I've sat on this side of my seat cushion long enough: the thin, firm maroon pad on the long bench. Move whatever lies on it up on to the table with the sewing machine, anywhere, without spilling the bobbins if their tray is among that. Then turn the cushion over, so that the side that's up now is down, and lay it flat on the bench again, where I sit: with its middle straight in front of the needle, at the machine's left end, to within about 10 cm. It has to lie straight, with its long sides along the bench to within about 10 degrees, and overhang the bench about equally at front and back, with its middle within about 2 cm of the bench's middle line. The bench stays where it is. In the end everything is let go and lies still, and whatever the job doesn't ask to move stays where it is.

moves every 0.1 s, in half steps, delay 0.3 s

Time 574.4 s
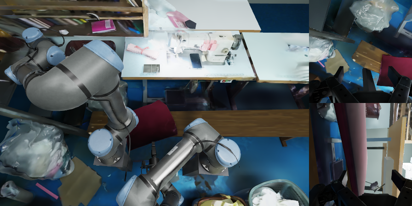C562 R498818324486512598500401512088 L367705395500600500590500543088

R496528502512478501500
R498516502506486501500
R500508502502494500500
hold
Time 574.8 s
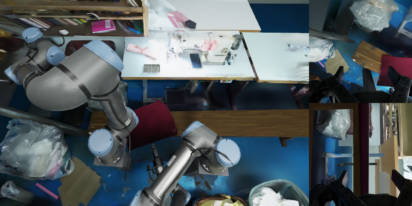C562 R497825324466501594500400501088 L367705395500600500590500543088

hold
hold
hold
R497500510500500500494
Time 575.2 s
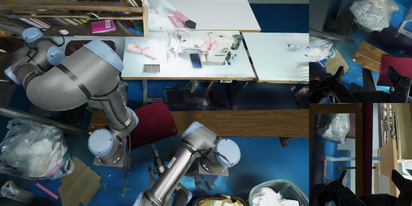C562 R497826324464500593500400500088 L367705395500600500590500543088

R492500521500500500494
R489500529500500500488
R489500529500500500493
R489500527500500500487
R489500525500500500493
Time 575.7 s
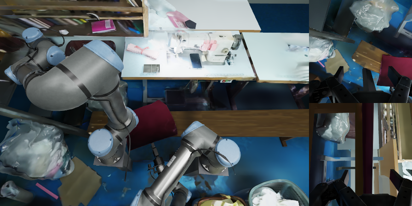C562 R496826328464500593500400500082 L367705395500600500590500543088

R492500517500500500493
R492500515500500500493
R492500515500500500494
R492500515500500500494
